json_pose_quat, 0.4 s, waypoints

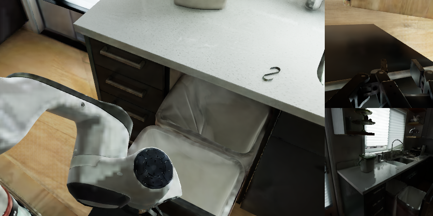R 213 -239 -40, 3 29 -96, -15 95 28, 34. Camera -10 -518 783, 50 38 -78, 60 -80 0
{"arm": {"position": [0.213, -0.239, -0.040], "rotation": [0.026, -0.073, 0.986, 0.146], "gripper": 0.034}}

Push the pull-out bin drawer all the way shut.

{"arm": {"position": [0.233, -0.248, -0.090], "rotation": [0.015, -0.079, 0.988, 0.132]}}
